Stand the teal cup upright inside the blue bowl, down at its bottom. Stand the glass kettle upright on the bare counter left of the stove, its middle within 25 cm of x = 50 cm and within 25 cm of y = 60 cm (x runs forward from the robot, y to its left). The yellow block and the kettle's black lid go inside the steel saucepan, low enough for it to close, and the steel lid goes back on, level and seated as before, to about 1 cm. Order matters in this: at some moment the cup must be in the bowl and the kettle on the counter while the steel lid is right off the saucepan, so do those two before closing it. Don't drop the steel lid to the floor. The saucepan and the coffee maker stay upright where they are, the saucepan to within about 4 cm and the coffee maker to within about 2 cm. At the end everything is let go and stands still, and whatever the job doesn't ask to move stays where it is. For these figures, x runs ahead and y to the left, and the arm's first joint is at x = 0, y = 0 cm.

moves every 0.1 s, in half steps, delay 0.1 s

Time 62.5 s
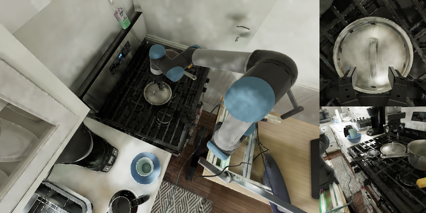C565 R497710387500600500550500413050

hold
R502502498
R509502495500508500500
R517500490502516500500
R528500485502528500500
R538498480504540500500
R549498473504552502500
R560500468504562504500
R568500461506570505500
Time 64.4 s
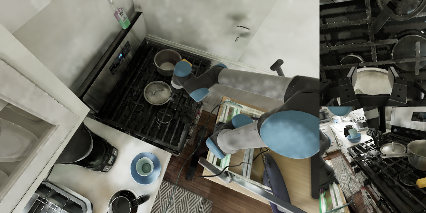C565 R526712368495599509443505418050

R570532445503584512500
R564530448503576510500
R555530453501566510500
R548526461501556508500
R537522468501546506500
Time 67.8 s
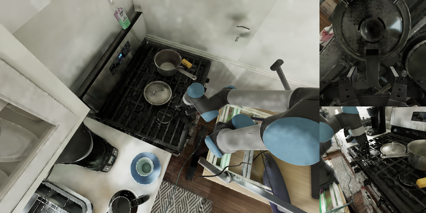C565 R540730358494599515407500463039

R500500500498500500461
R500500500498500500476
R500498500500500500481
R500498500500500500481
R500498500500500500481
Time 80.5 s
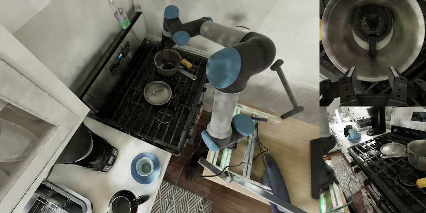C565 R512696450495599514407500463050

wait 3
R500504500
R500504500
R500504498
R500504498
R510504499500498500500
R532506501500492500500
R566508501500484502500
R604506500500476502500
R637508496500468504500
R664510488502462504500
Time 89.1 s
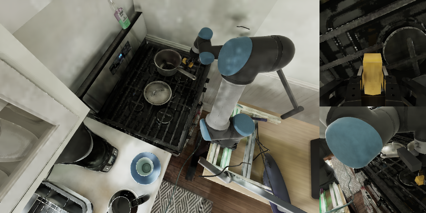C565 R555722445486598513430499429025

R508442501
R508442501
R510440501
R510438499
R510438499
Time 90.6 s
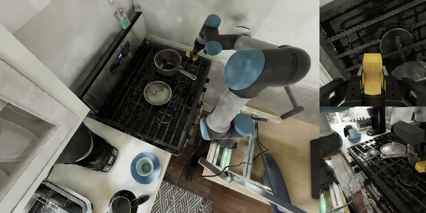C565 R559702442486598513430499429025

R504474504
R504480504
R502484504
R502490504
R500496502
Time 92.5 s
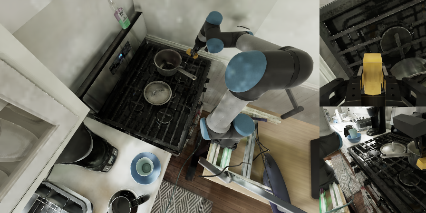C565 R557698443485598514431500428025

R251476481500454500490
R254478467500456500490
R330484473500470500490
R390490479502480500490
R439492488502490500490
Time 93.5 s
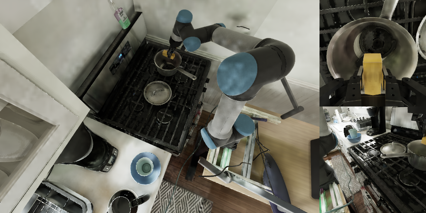C565 R518695439482598510451500413025

hold
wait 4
R502514500
R502526500
R502536500
R502546498
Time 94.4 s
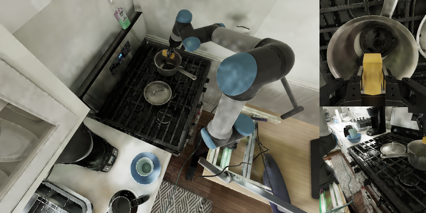C565 R518696439482598511451501413025

R502550498
R502548498
R502550498
R502550496
R502552496
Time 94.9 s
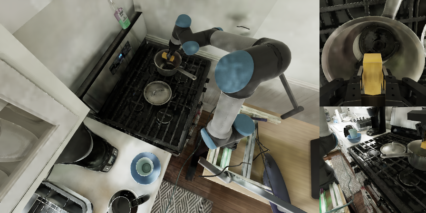C565 R518702439482598511451501413025

R502554496
R502556496
R502552496
R502552496
R502552496
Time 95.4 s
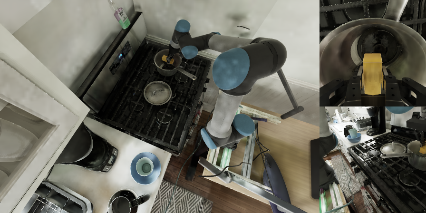C565 R518709439482598511451501413025

R502552496
R502554496
R502554496
R502550496
R502544496
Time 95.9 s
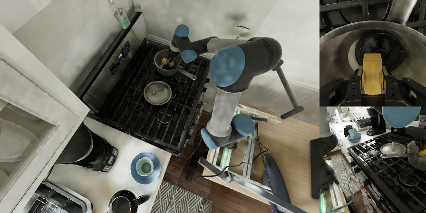C565 R518716440482598511451501413025

R502538496
R502532496
R502526496
R502520496
R502514496
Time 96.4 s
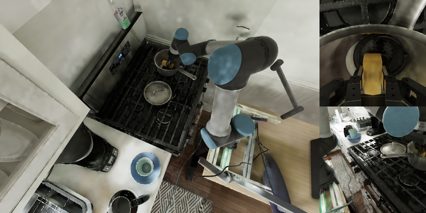C565 R518721440482598511451501413025

R502510496498500500515
R502508496498500500515
R502506496498500500515
R502504498498500500515
R502502498498498500513
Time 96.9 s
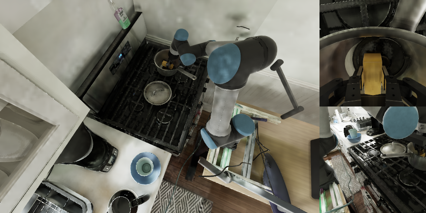C565 R518722439482598511450500413040

hold
hold
hold
hold
hold
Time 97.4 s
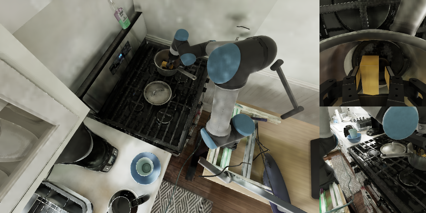C565 R518723439482598509451500413040

R498498502
R498498502
R498486502
R498474502
R498464502
R498454500
R500448500
R500446500
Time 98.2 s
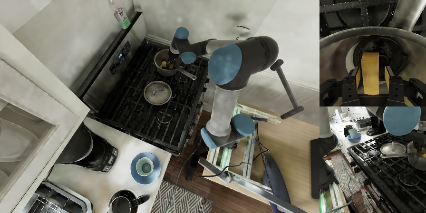C565 R518719439482598509451499413040

R500454500
R498452500
R498452500
R498450500
R500446500
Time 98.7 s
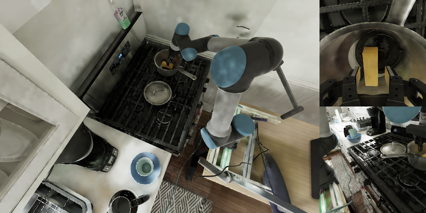C565 R518713439482598509451499413040

R500446500
R500444500
R500452500
R500452500502502500510
R500452500502502500510
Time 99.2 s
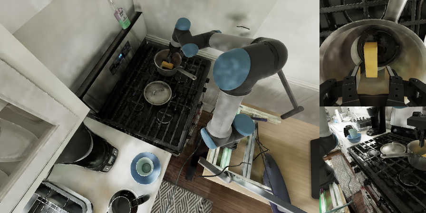C565 R518705439482598509451499413040

R500450500502500500510
R500450500502500500510
R500462498
R500472498
R500482498
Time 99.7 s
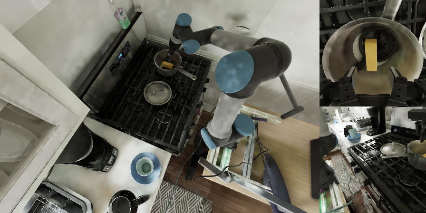C565 R518700439482598510451500413050

R498488500
R498490500
R498494500
R500496500
hold
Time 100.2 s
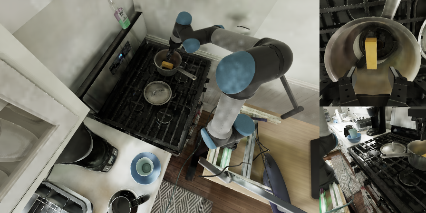C565 R518698439482598510451500413050

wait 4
R491502487500494498500
R472504457501476494500
R446506412499450488500
R422508359500420482500
R406510314500394476500
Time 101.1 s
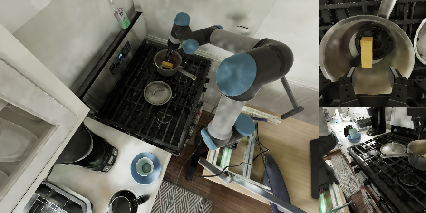C565 R514698433484598509463502407050

R402510279499376474500
R409510262499368472500
R425510265499370472500
R445508291498382476500
R464508338498408482500
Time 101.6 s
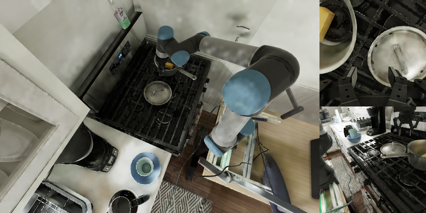C565 R500699400495600502526503404050

R481506392497438488500
R492506435499464492500
R497504466498482496500
R500504482498492498500
R501504490
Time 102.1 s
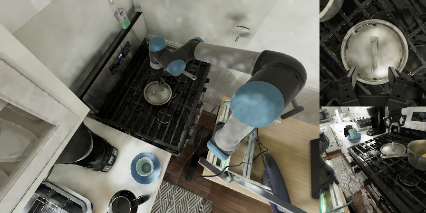C565 R497699388499600500550501414050

R503504494
R502504496
R502502498
hold
hold
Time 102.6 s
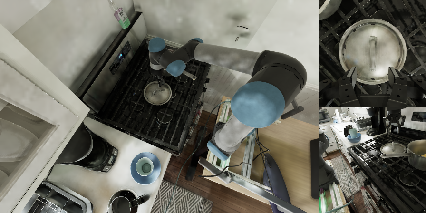C565 R497700387500600500551500414050

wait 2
R500512502
R500524502
R500536502
R500544502
R500550502
R500552502
R500550502
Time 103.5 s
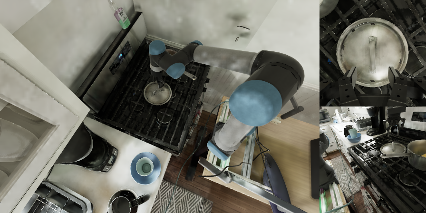C565 R497704387500600500551500414050

R500552500
R500552500
R500554500
R500554502
R500554502
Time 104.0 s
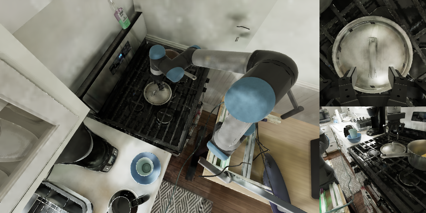C565 R497712387499600500551500414050

R500554502
R500552502
R500548500
R502542500
R502534500
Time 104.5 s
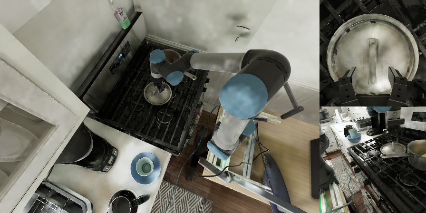C565 R497719387499600500551500414050

R500528500
R500520502
R500514502
R500510502500502498460
R500508500500502498460
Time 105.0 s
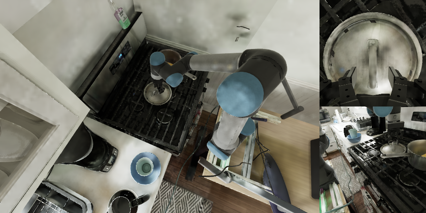C565 R497721387499600500551500414050

R500506500500502498460
R500504500
R500502500500500500461
R500500502500500500476
R500500502500498500489
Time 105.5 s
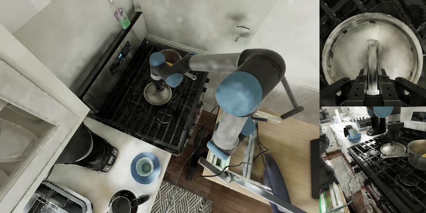C565 R497722387500600500550500413011

R500500500500498500489
R500500500500498500489
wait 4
R500494500
R500490500
R500478500
R500466500
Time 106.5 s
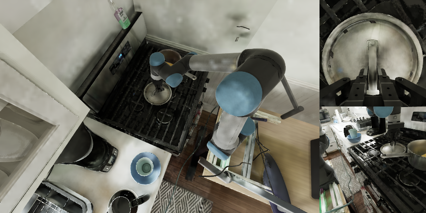C565 R498722387500600500551499414011

R498454502
R498448502
R498444502
R498442502
R498444504
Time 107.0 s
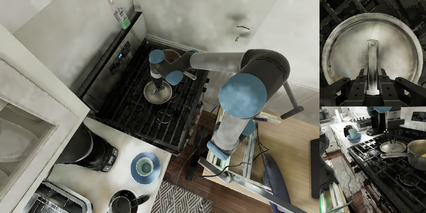C565 R498717387501600499551499414011

R498444504
R498442504
R498442504
R498440502
R498440502
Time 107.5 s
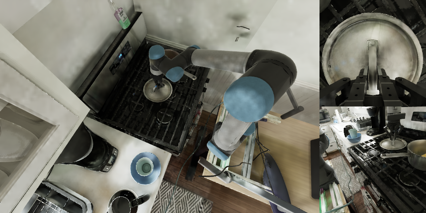C565 R498710387501600499551499414011

R498440502
R498444502
R498444502
R498442502
R498440502
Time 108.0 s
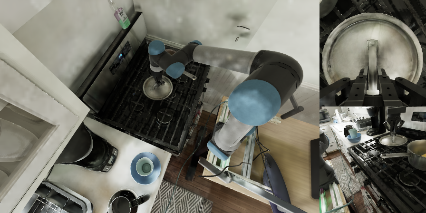C565 R498703387501600499551499414011

R498440502
R498440502
R498440502
R498444502
R498454502
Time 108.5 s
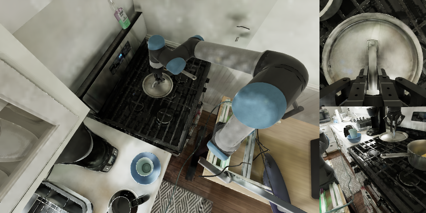C565 R498696387501600499551499414011

R498466502
R498476502
R498482502
R498486502
R498488502
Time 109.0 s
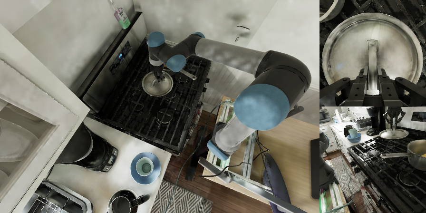C565 R498692387501600499551499414011

R500492500
hold
hold
hold
hold
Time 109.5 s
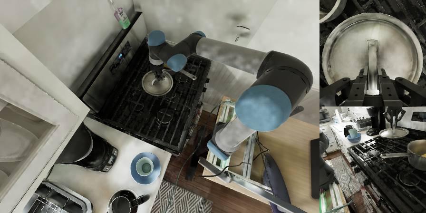C565 R497691387500600500551500414011

R500504500
R500504500
R500504500
R500504500
R500504500
R500504500
R501504506
R503502526500494500490
R508498557500484500490
R514494596500474500490
R523490633500464500490
R534488662500456500490
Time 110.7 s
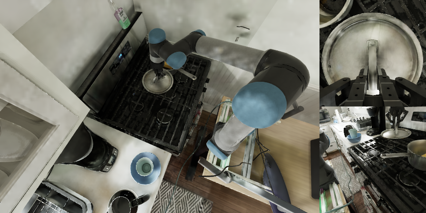C565 R498691394500600500557500418011

R546488684500452500490
R559490695500448500490
R569490698500448500490
R575492690500450500490
R577494673500454500490
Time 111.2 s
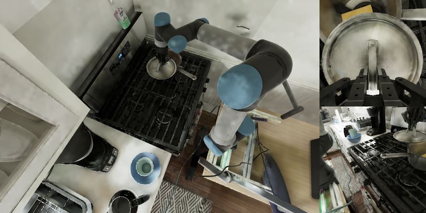C565 R505690419500600500574499433011

R570496646500460500490
R555496610500470500490
R539496572502480500490
R524496543502488500490
R514496523
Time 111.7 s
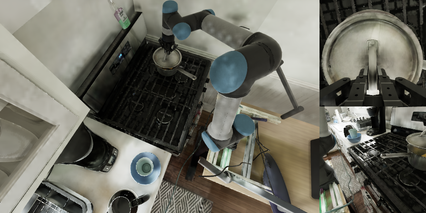C565 R514690438500600500586499449011

R507496513
R503496508
R501496506
R501496506
R502498504
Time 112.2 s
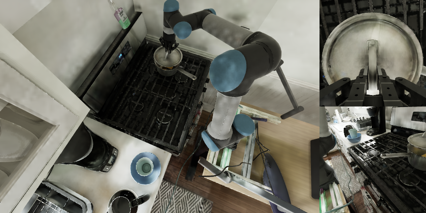C565 R515690440500600500587500450011

hold
hold
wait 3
R500508500
R500514500
R500520498
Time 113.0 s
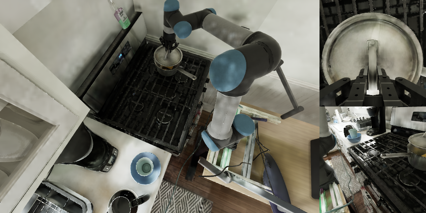C565 R515689441500600501587500450011

R500524498
R500526496
R500526496
R500524496
R500524496
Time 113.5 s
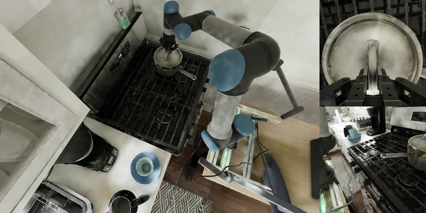C565 R515692441500600501587500450011

R500522496
R500520496
R500518496
R500516496
R500516496
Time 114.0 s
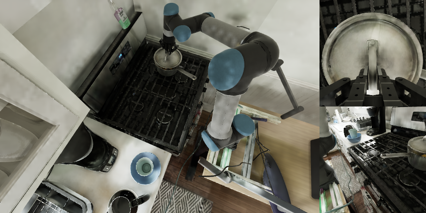C565 R515695441500600501587500450011

R502514496
R502514496
R502512496
R500512496
R500514496
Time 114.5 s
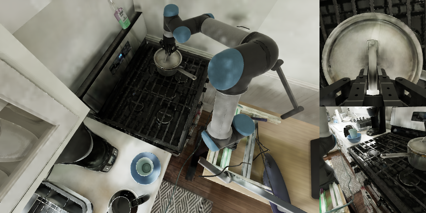C565 R515696441500600501587500450011

R500514496
R501514494
R501514494
R501514494
R500514496
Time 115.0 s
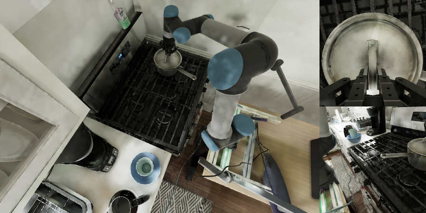C565 R515697441500600501587500450011

R500512496
R500508496
R500506496498500500539
R501506494498500500539
R501506494498500500539
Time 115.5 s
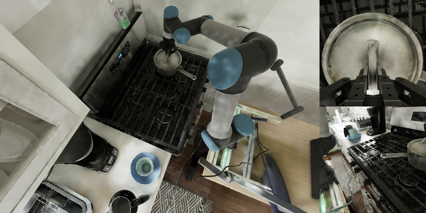C565 R515698441500600501587500450011

R500504496498500500539
R500502496498500500531
R500502498500500500516
hold
hold
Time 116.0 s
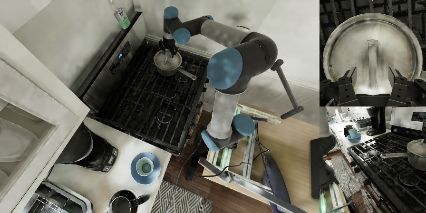C565 R515699441500600500587500450050

hold
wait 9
R500478502
R497432506
R495370510
R497316508
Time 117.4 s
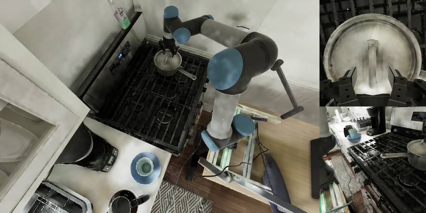C565 R515696441500600500587500450050

R500290500
R503310494
R503360492
R503412494
R500450496
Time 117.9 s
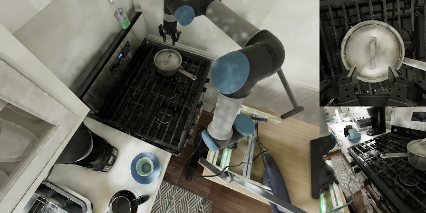C565 R515669441500600500587500450050

R500474498
R500486500
R500490500
R500494502
R500496502
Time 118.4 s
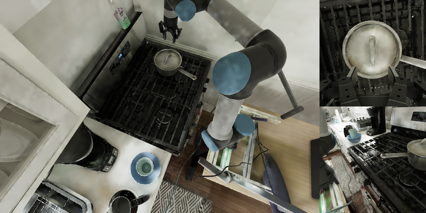C565 R515666441500600500587500450050

hold
hold
hold
hold
hold
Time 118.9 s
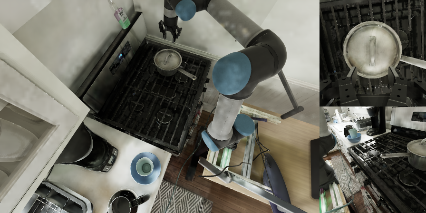C565 R515666441500600500587500450050

hold
hold
hold
hold
hold
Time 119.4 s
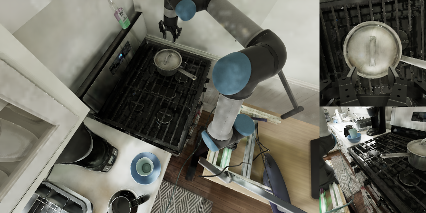C565 R515666441500600501587500450050

hold
hold
hold
hold
hold
